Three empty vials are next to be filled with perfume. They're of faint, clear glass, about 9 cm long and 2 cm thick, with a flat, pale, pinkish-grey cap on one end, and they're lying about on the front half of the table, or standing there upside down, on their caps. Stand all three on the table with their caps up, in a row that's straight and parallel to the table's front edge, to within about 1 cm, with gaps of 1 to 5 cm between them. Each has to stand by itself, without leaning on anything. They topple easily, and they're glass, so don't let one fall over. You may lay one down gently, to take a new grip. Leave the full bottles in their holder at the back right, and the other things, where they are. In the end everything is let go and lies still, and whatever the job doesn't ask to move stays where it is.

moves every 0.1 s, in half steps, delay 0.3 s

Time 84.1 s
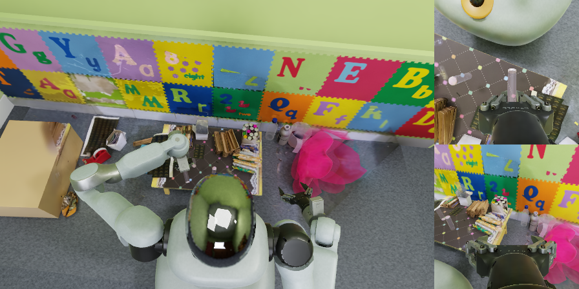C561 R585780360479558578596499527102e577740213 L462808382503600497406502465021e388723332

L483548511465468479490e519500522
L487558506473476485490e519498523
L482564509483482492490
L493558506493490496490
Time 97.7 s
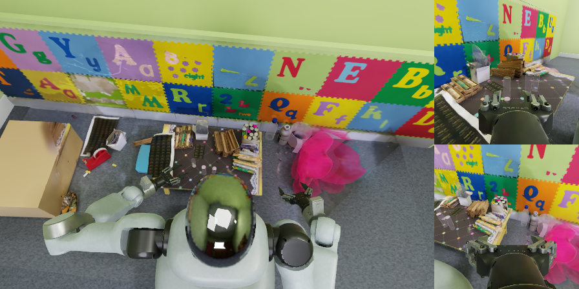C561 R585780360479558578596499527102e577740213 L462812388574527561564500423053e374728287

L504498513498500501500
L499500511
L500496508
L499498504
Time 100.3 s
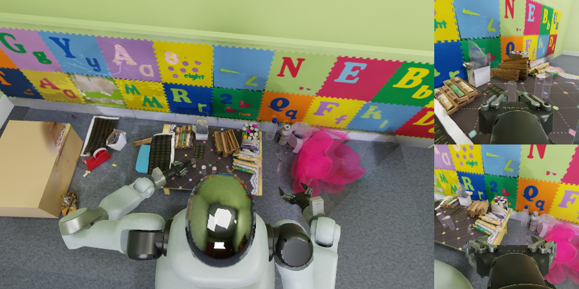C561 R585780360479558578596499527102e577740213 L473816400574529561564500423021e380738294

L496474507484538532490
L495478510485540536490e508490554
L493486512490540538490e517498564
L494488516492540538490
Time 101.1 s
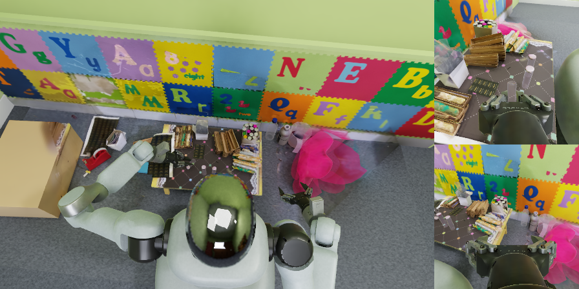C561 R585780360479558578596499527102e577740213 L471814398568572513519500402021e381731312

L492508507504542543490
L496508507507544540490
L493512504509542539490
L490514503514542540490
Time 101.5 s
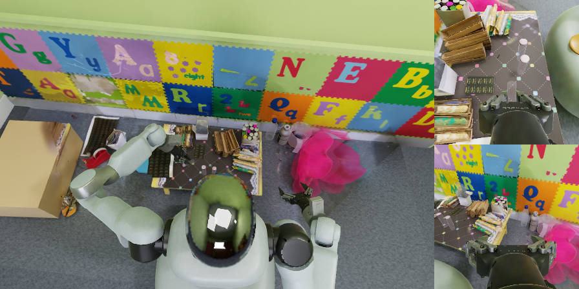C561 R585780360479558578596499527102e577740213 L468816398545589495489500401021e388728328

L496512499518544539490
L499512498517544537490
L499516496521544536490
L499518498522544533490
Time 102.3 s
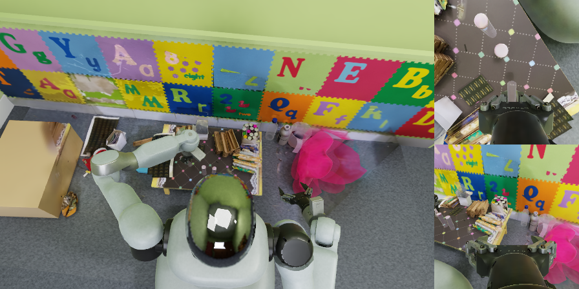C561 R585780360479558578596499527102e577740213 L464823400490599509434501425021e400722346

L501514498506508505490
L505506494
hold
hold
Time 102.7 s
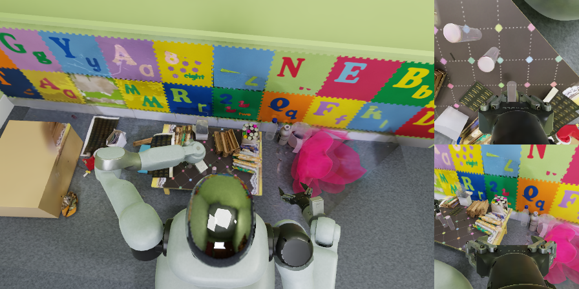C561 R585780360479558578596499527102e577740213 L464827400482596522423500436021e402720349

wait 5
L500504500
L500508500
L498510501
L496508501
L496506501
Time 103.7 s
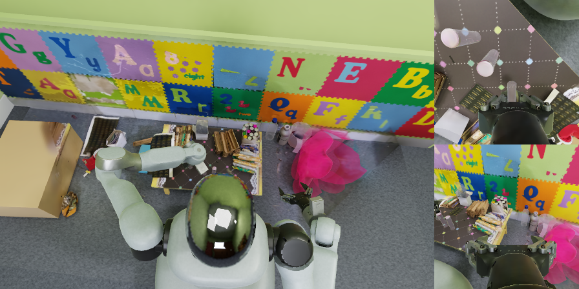C561 R585780360479558578596499527102e577740213 L464827399482596523423501437021e403720349

L499506502e507490508
L499506502e507488510
L500500500
L500500500
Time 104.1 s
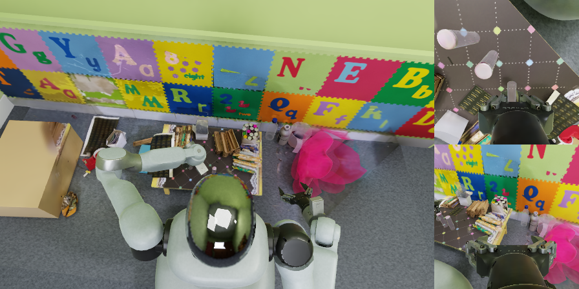C561 R585780360479558578596499527102e577740213 L464829399482596523423501437021e403721349

hold
hold
hold
hold
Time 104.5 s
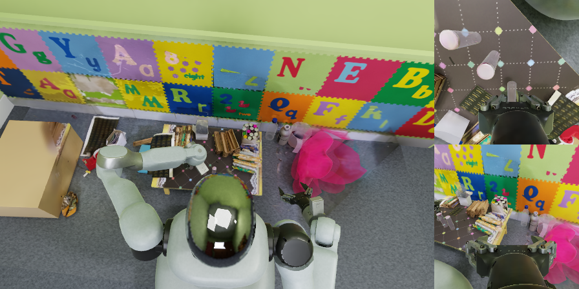C561 R585780360479558578596499527102e577740213 L465829399482596523422501437021e404719350

L496500501500500500534
L498500501500500500534
L498500501500500500527
L499500502500500500510
hold
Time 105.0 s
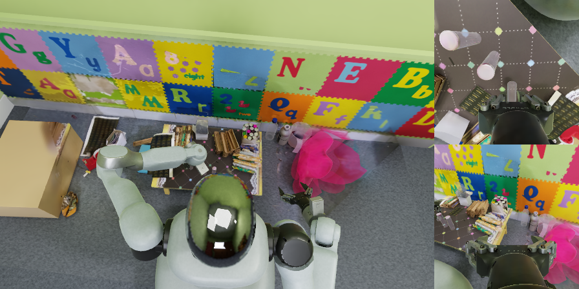C561 R585780360479558578596499527102e577740213 L465829399482596523422501437035e404719350

hold
hold
hold
L501496502488500489500
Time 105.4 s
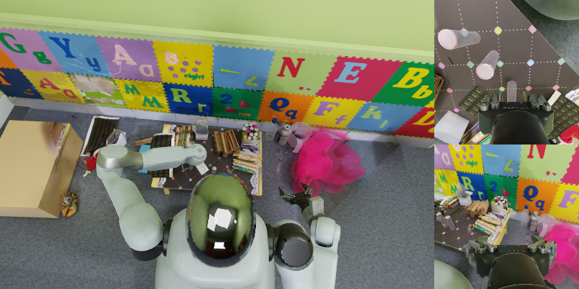C561 R585780360479558578596499527102e577740213 L465829399482596523422501437053e404719350

L499492502477500480500
L483486522469496472500
L481488528461498468500
L470488540459496466500
L470492538459494466500
L476498532465494473500
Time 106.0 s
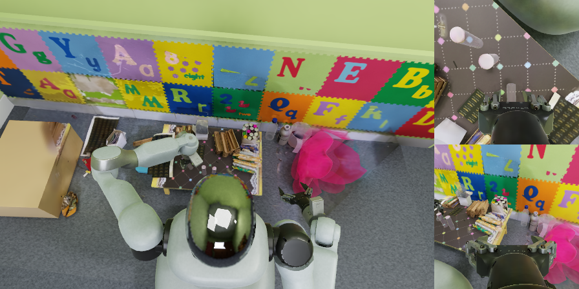C561 R585780360479558578596499527102e577740213 L465828398499600503421501438053e401718348

L483502520471496479500
L490504509485498490500
L492506509
hold
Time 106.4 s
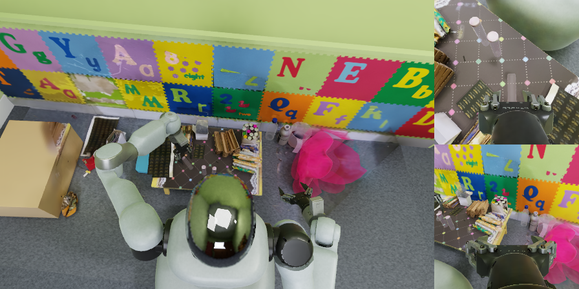C561 R585780360479558578596499527102e577740213 L462825403522594475422501437053e404719350

L503502497
hold
hold
L498508501
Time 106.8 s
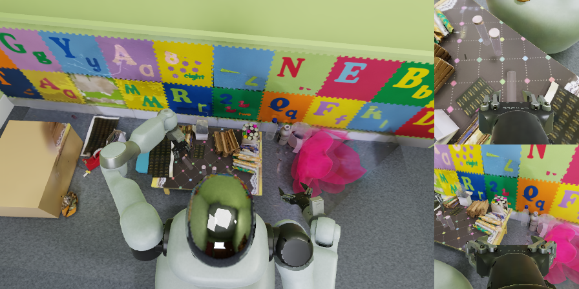C561 R585780360479558578596499527102e577740213 L460826405524593471423501436053e407720352

L495516504
L495518504500500500491
L496514501500500500491
L499508498500500500460e504490505
L499504498500500500462e502488506
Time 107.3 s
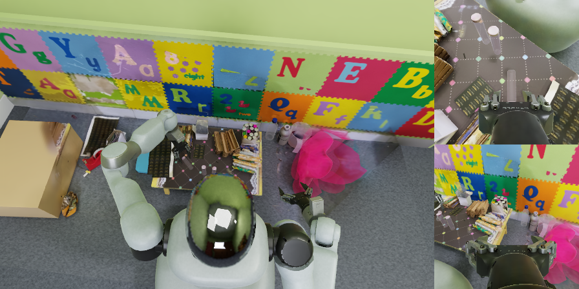C561 R585780360479558578596499527102e577740213 L460828405524593471422501437053e408721352

L496500501501500502472
L501498502500500500489
L502498501500500500489
L502498501500500500489
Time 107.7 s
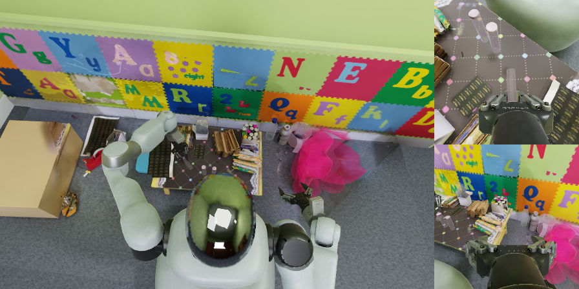C561 R585780360479558578596499527102e577740213 L459829405524593471423500437021e408720353

L501486502507506504490
L500476500514512511490
L507468494523520516490
L512468490533528520490
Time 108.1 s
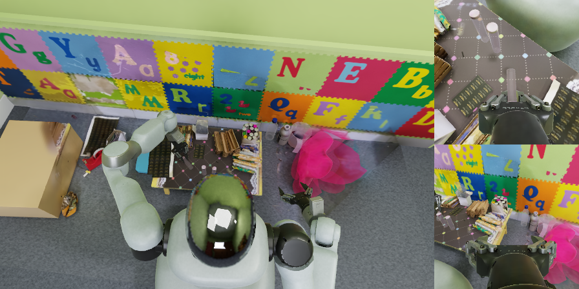C561 R585780360479558578596499527102e577740213 L459829405523593472422500437021e407720352

L519468480540534522490
L524468474544538521490
L529472464545538518490
L529474462544538516490
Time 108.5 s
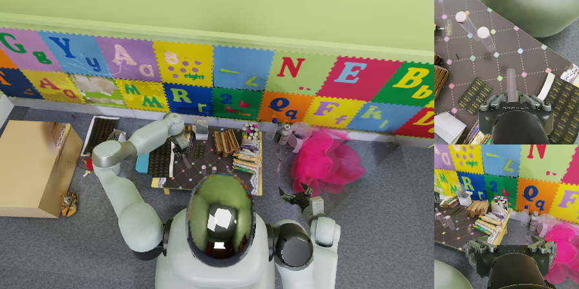C561 R585780360479558578596499527102e577740213 L459824406507599489414500449021e401714350

L529478458546538514490
L529480458547536511490
L528484452546536507490
L529488450545536503490
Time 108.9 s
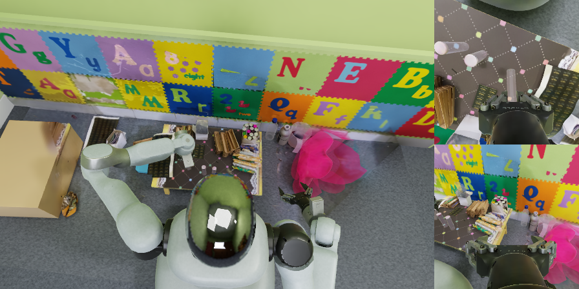C561 R585780360479558578596499527102e577740213 L462818403494597524404501472021e395710345

L523494451544536502490
L523498451544536500490
L516504454545534497490
L514508456544532493490e474542447
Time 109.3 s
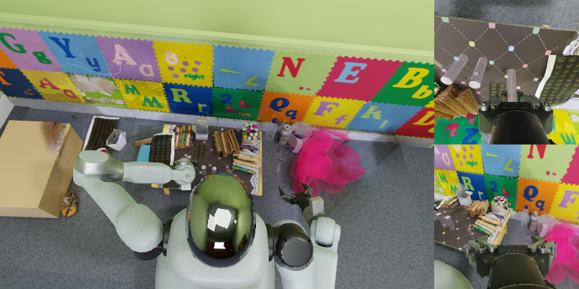C561 R585780360479558578596499527102e577740213 L467813399499580560400501498021e389711340

L505518461538528493490e475546443
L496524472535524492490
L491530484526518495490
L486538489516512497490e494536466
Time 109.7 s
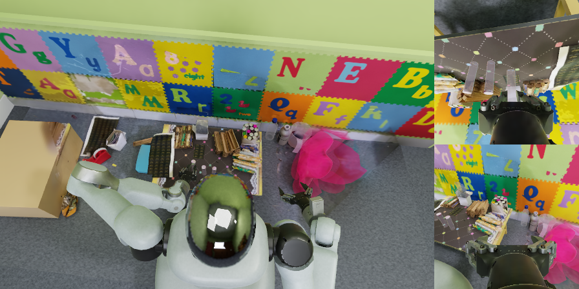C561 R585780360479558578596499527102e577740213 L472811393521554582403501524021e385717332

L493522498508504500490e494526473
L488512501
L497500503
hold
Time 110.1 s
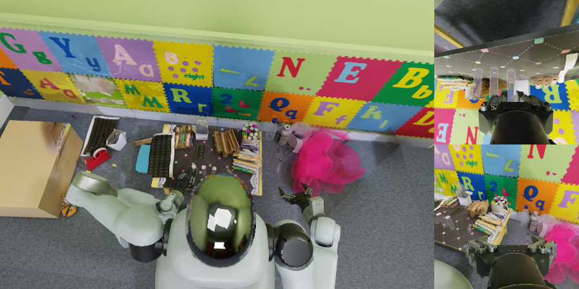C561 R585780360479558578596499527102e577740213 L473815390534538586407500536021e384723326

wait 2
L498504501
L498508501
L500508500
L502506499e492514471
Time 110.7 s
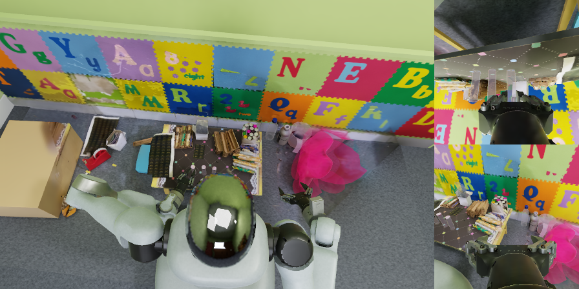C561 R585780360479558578596499527102e577740213 L472816390533538587406500535021e383725324

L502506499e490516465
L494508500
L496506501
L498506501
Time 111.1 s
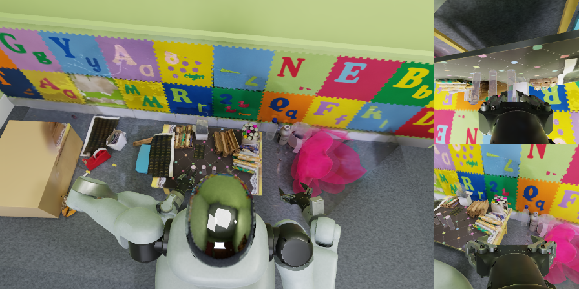C561 R585780360479558578596499527102e577740213 L472817390533538587407500536021e383727322

L498508501e493512477
L500500500
L500500500500500500490
hold
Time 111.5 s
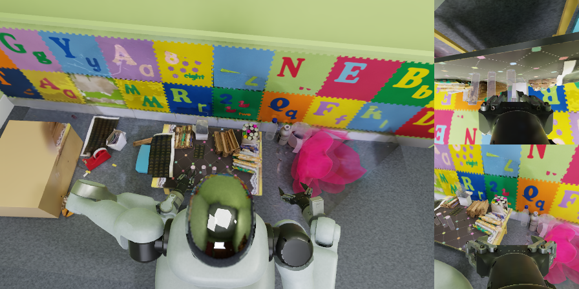C561 R585780360479558578596499527102e577740213 L472818390533537587406500535021e383728320

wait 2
Le503496512
L502500499500500500534
L500500500500500500534e498502494
L498500501500500500528e497504490
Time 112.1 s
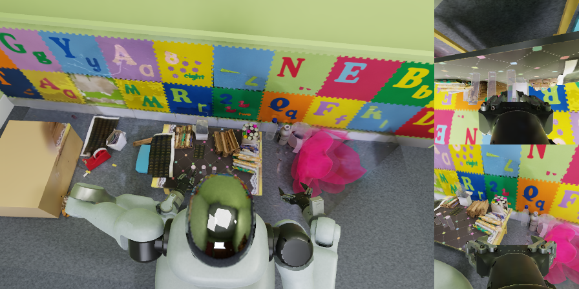C561 R585780360479558578596499527102e577740213 L472818390533537587407500535021e382729317

L496500501500500500510
hold
hold
hold
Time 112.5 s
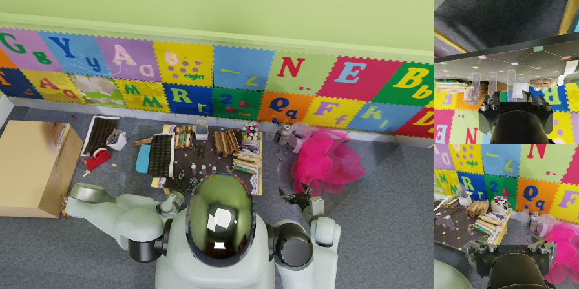C561 R585780360479558578596499527102e577740213 L473818390533537587407500536052e382729317

hold
L497492488
L491484478
L489472462
L487466450e471480450
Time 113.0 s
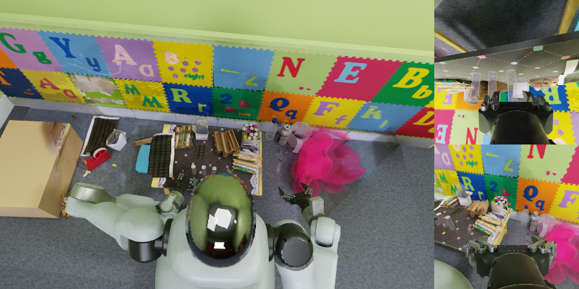C561 R585780360479558578596499527102e577740213 L472817390533537587407500536053e382729317

L484458440e467474439
L481452435
L482452441
L486458444
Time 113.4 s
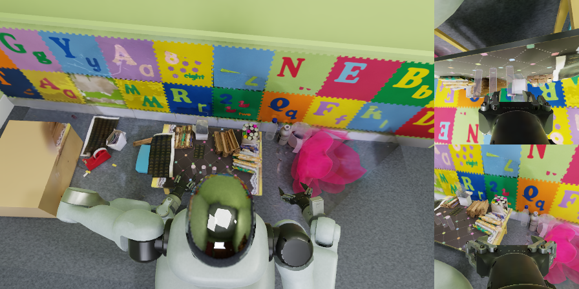C561 R585780360479558578596499527102e577740213 L469812383533537587407499536053e377725311

L494476466
L502492485
L503498497e499504490
L504498499
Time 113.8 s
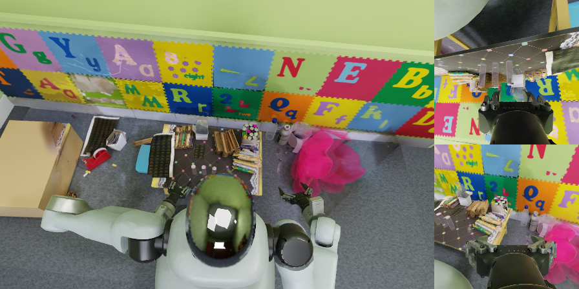C561 R585780360479558578596499527102e577740213 L465803373533537587407499536053e372718302

hold
hold
hold
hold
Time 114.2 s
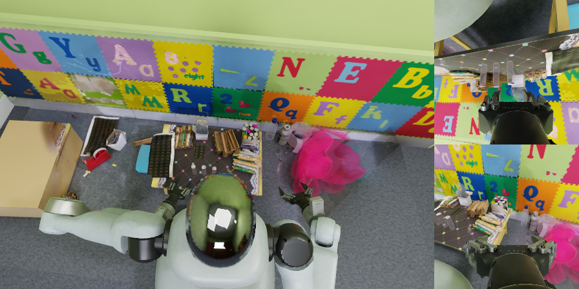C561 R585780360479558578596499527102e577740213 L465803372533537587407500536053e372718301

hold
hold
hold
hold
hold
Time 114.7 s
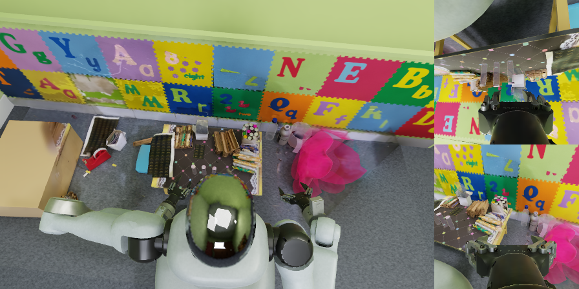C561 R585780360479558578596499527102e577740213 L465803372533537587407500536053e372718301

hold
hold
hold
hold
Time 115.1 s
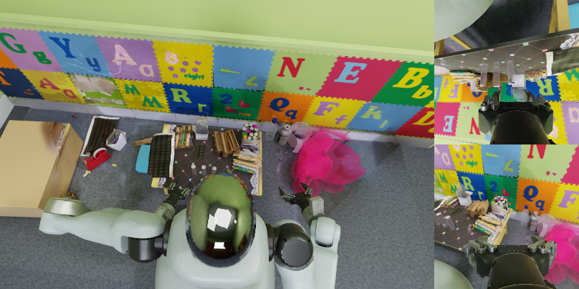C561 R585780360479558578596499527102e577740213 L465803372533537587407500536053e372718301

hold
hold
hold
hold
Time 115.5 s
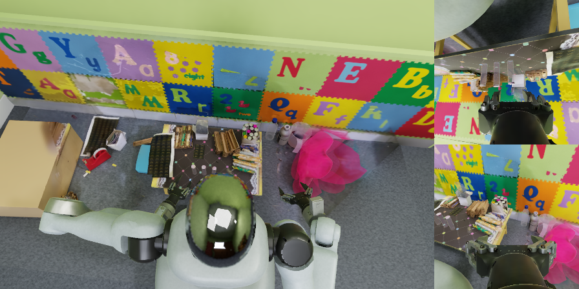C561 R585780360479558578596499527102e577740213 L465803372533537587407500536053e372718301

done
